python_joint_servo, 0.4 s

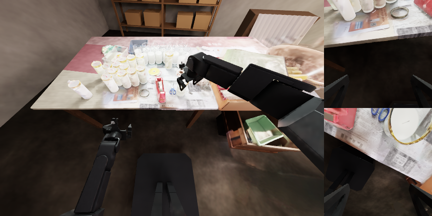R joints -60 24 71 -73 -63 -15 88, 631 -139 214, 0 -1 -100, 49 -87 0, 99. L joints -26 -10 3 109 1 1 -28, 411 273 104, 82 8 -57, -1 -99 -15, 99. Torso joints 0. Base. Camera 219 24 638, 51 0 -86, 0 -100 0
right.servo_j([-1.049, 0.427, 1.233, -1.282, -1.100, -0.266, 1.536])
right.gripper.move(0.099)
left.servo_j([-0.451, -0.169, 0.051, 1.894, 0.025, 0.016, -0.486])
left.gripper.move(0.099)
torso.move(0.000)
base.move(0.000, 0.000, 0.000)

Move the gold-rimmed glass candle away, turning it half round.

base.move(0.020, 0.000, 0.000)
